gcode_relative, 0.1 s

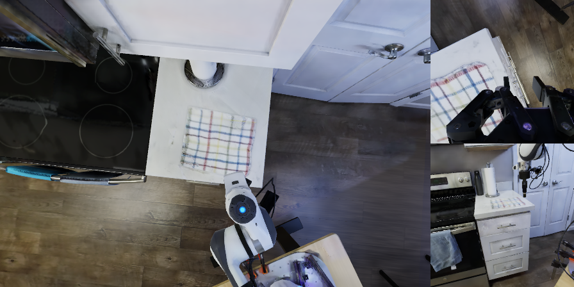R 508 1 106, -2 -4 -100, -58 81 -2, 40. Camera 634 24 1162, 8 -2 -100, -40 -92 -1

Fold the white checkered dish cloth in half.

G91 G1 X11.7 Y6.2 Z-6.2 A0.2 B-0.1 C2.0 S41.0
